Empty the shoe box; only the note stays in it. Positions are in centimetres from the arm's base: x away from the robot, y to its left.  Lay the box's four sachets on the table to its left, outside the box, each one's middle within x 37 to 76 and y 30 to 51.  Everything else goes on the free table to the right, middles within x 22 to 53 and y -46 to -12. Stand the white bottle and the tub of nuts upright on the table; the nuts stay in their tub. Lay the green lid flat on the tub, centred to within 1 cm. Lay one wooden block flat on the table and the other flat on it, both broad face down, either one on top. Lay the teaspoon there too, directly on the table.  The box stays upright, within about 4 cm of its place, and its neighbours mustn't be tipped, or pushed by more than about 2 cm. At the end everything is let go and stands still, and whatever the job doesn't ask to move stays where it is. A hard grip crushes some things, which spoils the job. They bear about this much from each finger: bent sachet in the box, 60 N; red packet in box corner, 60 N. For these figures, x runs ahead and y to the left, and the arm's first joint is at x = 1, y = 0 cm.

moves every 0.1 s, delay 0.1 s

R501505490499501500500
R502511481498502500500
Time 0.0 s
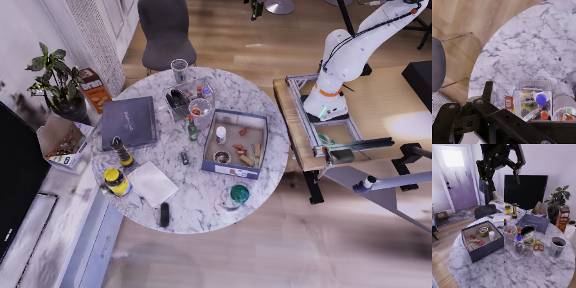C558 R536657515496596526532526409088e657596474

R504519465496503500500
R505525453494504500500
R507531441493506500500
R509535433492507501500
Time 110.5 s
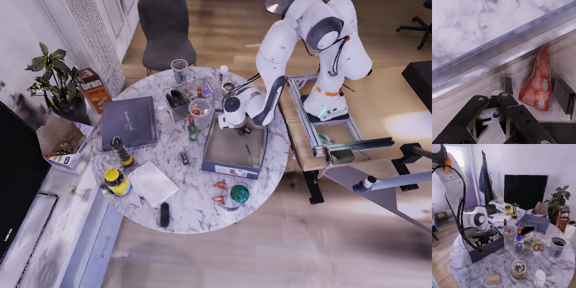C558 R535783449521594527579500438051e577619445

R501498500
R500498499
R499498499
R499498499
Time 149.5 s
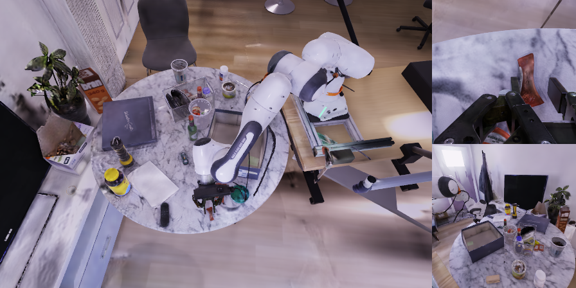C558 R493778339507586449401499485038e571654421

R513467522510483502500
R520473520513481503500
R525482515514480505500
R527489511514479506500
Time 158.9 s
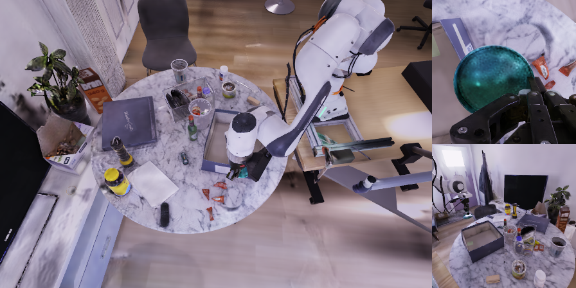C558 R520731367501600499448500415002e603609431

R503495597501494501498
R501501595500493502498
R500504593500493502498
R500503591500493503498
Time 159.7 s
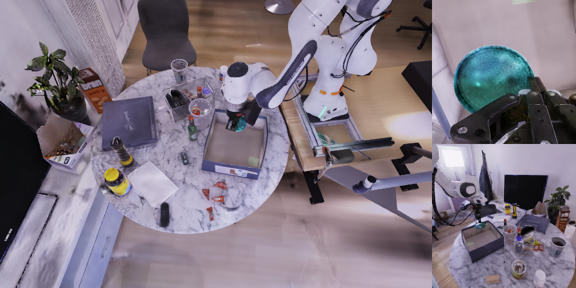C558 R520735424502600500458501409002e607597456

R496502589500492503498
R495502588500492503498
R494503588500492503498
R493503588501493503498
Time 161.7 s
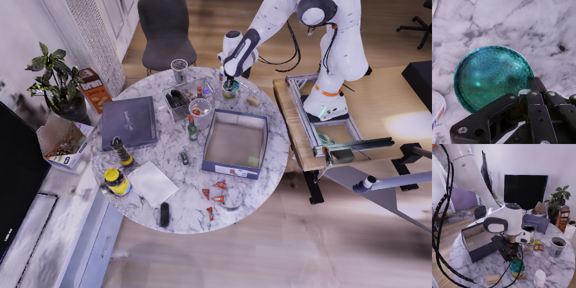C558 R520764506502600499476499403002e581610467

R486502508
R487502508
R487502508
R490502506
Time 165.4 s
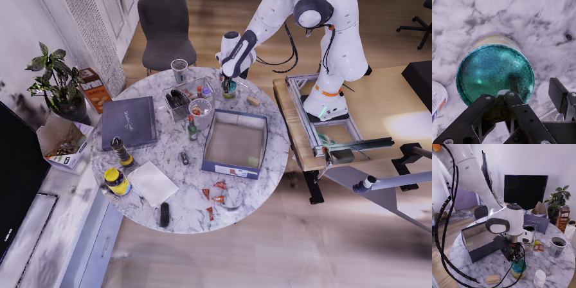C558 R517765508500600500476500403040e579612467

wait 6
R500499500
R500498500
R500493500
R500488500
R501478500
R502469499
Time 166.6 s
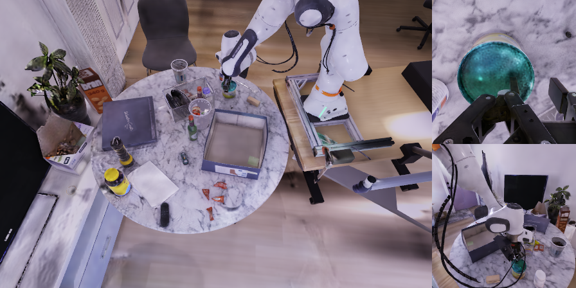C558 R516763509499600500476500403040e580611467

R504459497
R504452495
R505451494
R506453494
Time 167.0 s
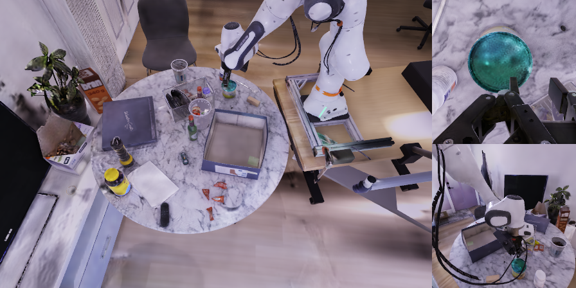C558 R515753510498600501477501403040e587606467

R507463495
R507472496
R507484497
R506492498500500497500
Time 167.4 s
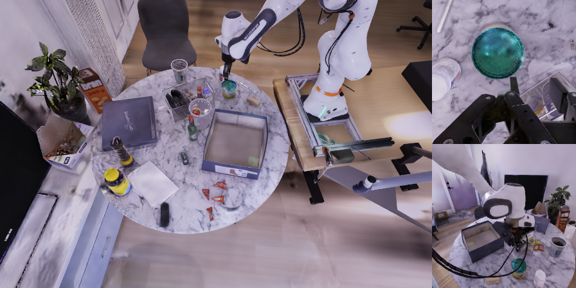C558 R515741509497600500477499403040e597600470

R505498499501500497500
R504500500501500496500
R504500500502500497500
R503500501502500497500
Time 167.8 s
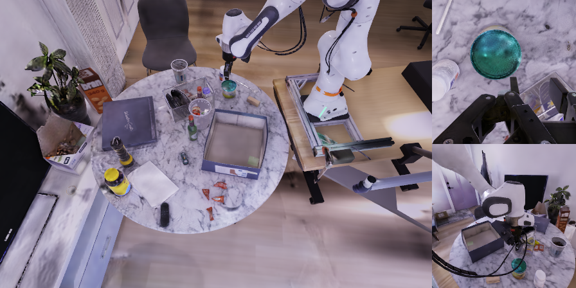C558 R516740508498600499477498403040e599599470

hold
hold
hold
R499499501
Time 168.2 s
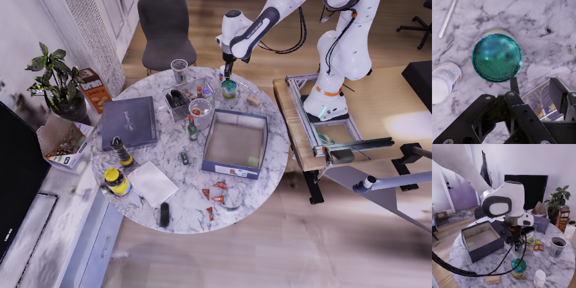C558 R517740508500600500477500403040e599599470

R498499501
R498499501
R498499501
hold
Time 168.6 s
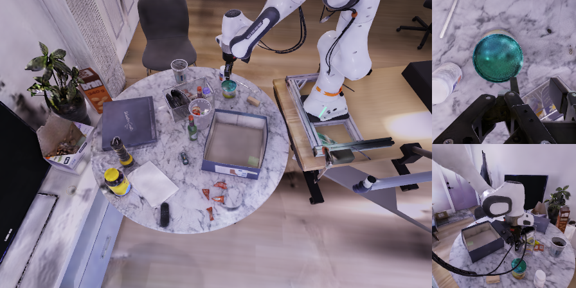C558 R517740508500600500477500403040e599599470

hold
hold
hold
hold
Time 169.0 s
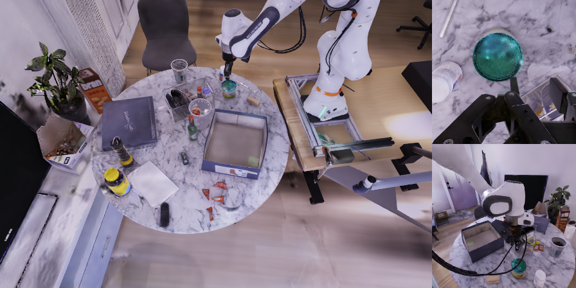C558 R517740508500600500477500403040e599599470

hold
hold
hold
hold
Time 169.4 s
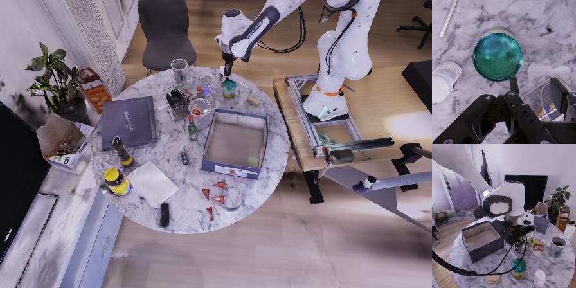C558 R517740508500600500477500403040e599599470

hold
hold
hold
hold
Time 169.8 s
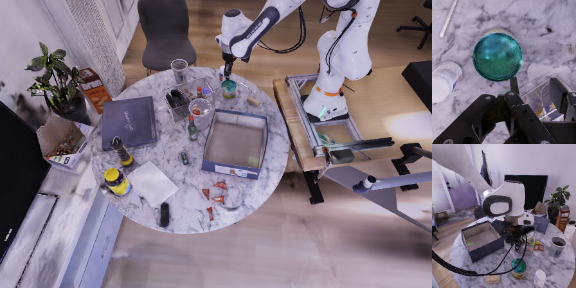C558 R517740508500600500477500403040e599599470

done
